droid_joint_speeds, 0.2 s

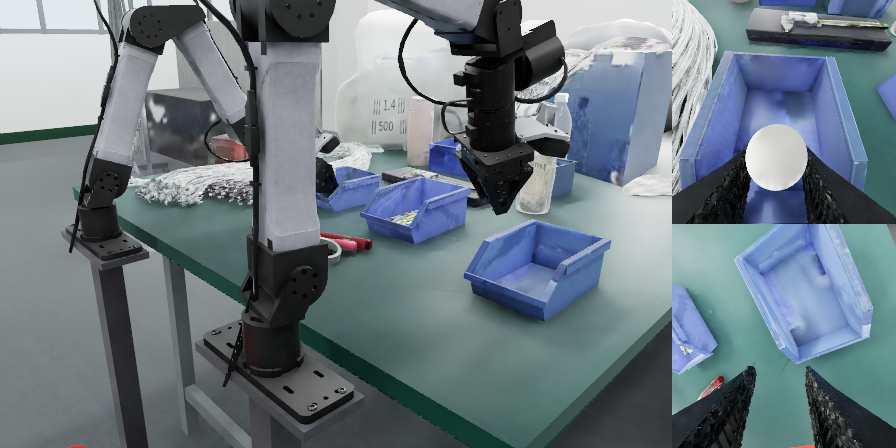R joints -11 91 75 -56 -8 19, 349 -303 147, 33 8 -94, -45 -86 -23, 47. L joints -12 111 49 25 -8 -7, 472 182 40, 81 -4 -59, -3 -100 3, 44. Camera -289 -683 357, 63 70 -33, 74 -67 0

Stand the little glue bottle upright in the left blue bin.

[0.00, 0.00, 0.00, 0.00, 0.00, 0.00, 0.50, 0.00, 0.00, 0.01, -0.01, 0.00, 0.00, 0.57]
